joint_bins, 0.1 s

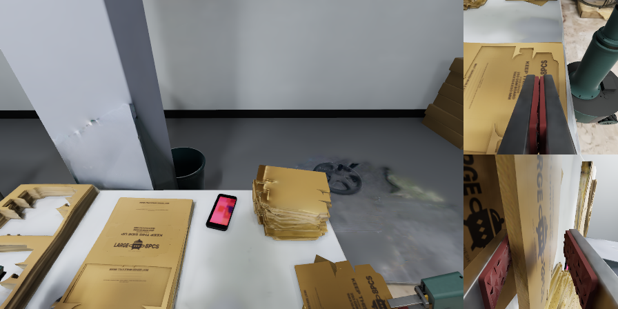R joints 122 -56 82 72 99 -94 0, 426 -402 61, 0 90 -43, 1 43 90, 31. L joints -91 -58 58 -127 -105 110 58, 355 399 195, 3 -84 -55, -100 -3 0, 0. Base. Camera 204 -1 682, 81 0 -58, 0 -100 0

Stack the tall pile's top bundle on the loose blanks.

127 129 125 133 123 131 131 147 128 128 128 128 128 128 128 0 128 128 128
